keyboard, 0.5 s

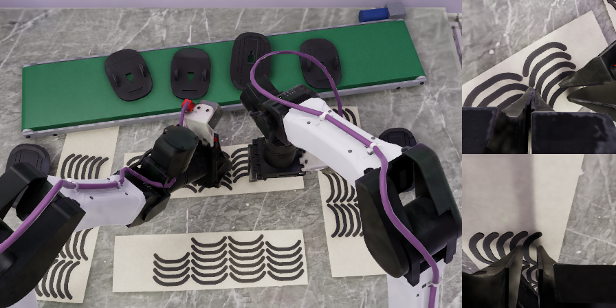R 69 848 321, 2 100 -2, 9 -2 -100, 17. L 11 842 340, 62 53 58, 78 -43 -45, 0. Camera 863, 2 92 39, 100 -2 0

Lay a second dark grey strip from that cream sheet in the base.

R> f14 w1 k1 l1 x1
